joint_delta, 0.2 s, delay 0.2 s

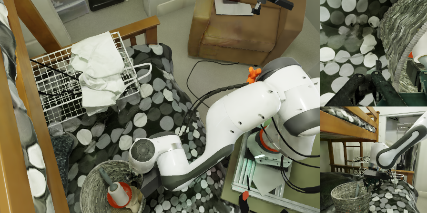R joints 12 13 23 -121 -4 141 67, 493 352 255, 7 12 -99, 50 86 13, 44. Camera 375 421 1291, 13 -34 -93, -94 -35 0

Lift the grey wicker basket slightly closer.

R503500498501499498501461
